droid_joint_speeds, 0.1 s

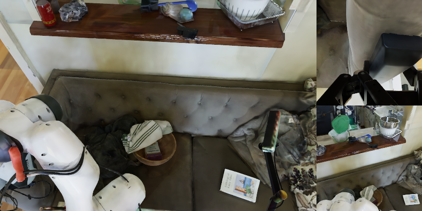R joints 47 43 25 -118 -104 125 146, 296 529 -321, 72 10 -69, -15 99 0, 56. Camera -116 -158 775, 56 4 -83, 8 -100 0

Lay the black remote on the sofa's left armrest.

[0.00, -0.01, 0.00, -0.02, 0.00, 0.00, 0.00, 0.81]
